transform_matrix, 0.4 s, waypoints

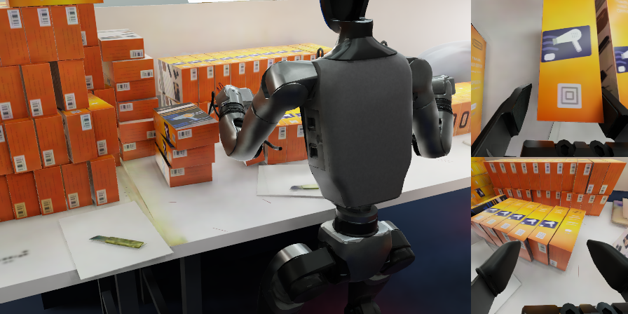R 229 -285 185, 90 33 -28, 33 -94 -6, 82. L 337 75 89, 59 -28 -75, -13 -96 26, 67. Camera -752 578 538, 84 -37 -40, -40 -92 0
right matrix: 0.280 0.331 0.901 0.229 0.041 -0.942 0.333 -0.285 0.959 -0.056 -0.278 0.185; gripper: 0.082
left matrix: 0.795 -0.133 0.592 0.337 0.051 -0.958 -0.283 0.075 0.604 0.256 -0.755 0.089; gripper: 0.067

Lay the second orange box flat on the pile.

right matrix: 0.279 0.333 0.901 0.229 0.041 -0.941 0.335 -0.285 0.959 -0.056 -0.276 0.185
left matrix: 0.795 -0.133 0.592 0.337 0.050 -0.958 -0.283 0.070 0.605 0.254 -0.754 0.091; gripper: 0.012
